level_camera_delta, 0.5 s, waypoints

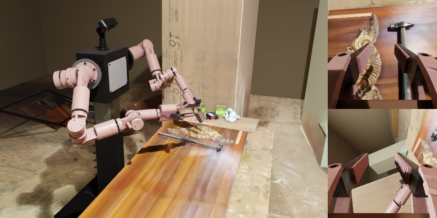R 148 572 1551, 91 6 41, -21 93 31, 49. L 225 723 1802, 49 84 -23, -42 0 -91, 43. Camera 888, 0 34 94, 100 0 0

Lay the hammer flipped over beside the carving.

R500500500500500500501 L488466598503503512502
